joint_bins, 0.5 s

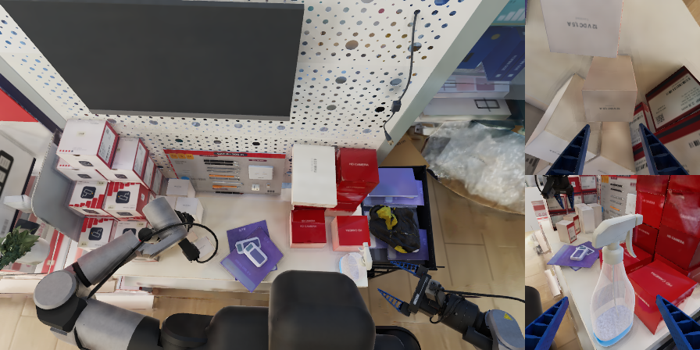R joints 49 -66 -20 -100 23 -70 -30, 199 -320 203, 48 83 -29, 87 -50 0, 90. L joints -36 87 -40 -125 -112 -79 -4, 327 357 147, 16 13 -98, -69 73 -1, 49. Camera 78 55 1200, 41 2 -91, 5 -100 0

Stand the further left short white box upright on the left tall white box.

128 128 128 128 128 128 128 229 112 123 97 132 119 140 123 225
